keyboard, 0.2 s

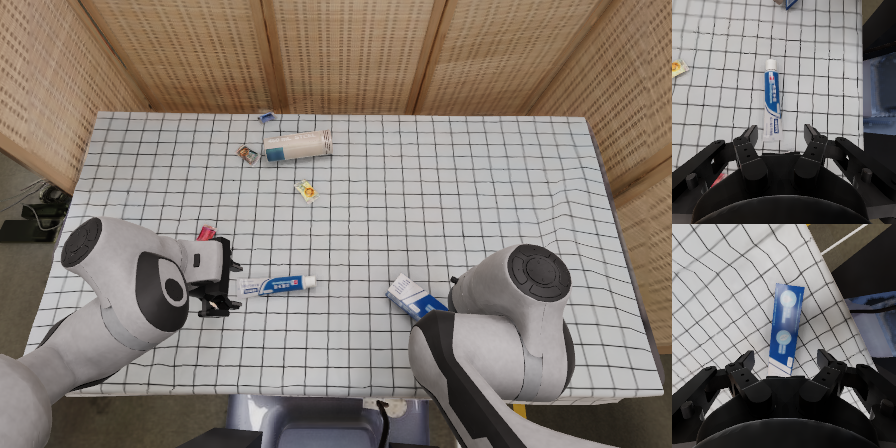R 227 725 100, -1 100 0, -53 0 -85, 85. L -197 742 153, 35 94 2, 7 0 -100, 64. Camera 857, 1 93 36, 100 -1 0

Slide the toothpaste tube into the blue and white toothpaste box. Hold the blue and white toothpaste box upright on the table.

R> f13 w3 e2 L> d4 f14 w4 l1
